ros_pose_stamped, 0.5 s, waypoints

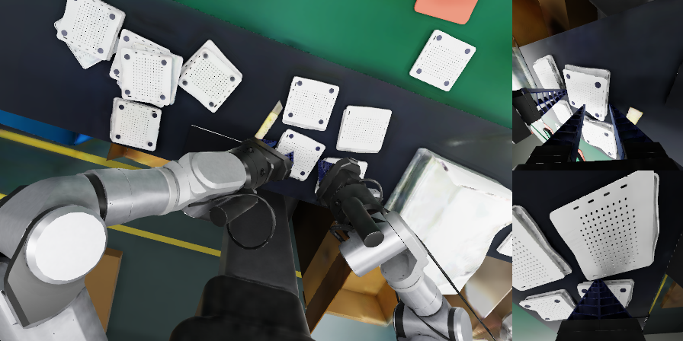R 249 -86 12, 2 13 -99, -99 14 0, 0. L 256 21 24, -3 -51 -86, 5 86 -51, 47. Camera 544 185 767, -43 -15 -89, 32 -95 0
right_pose: {position: {x: 0.2489, y: -0.0859, z: 0.0125}, orientation: {x: -0.655, y: 0.753, z: 0.044, w: 0.052}}
right_gripper: {position: 0.0000}
left_pose: {position: {x: 0.2564, y: 0.0205, z: 0.0244}, orientation: {x: -0.028, y: -0.964, z: 0.263, w: 0.008}}
left_gripper: {position: 0.0474}

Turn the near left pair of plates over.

right_pose: {position: {x: 0.2476, y: -0.0799, z: 0.0141}, orientation: {x: -0.655, y: 0.752, z: 0.046, w: 0.051}}
left_pose: {position: {x: 0.2568, y: 0.0200, z: 0.0244}, orientation: {x: -0.029, y: -0.964, z: 0.264, w: 0.008}}
left_gripper: {position: 0.0477}
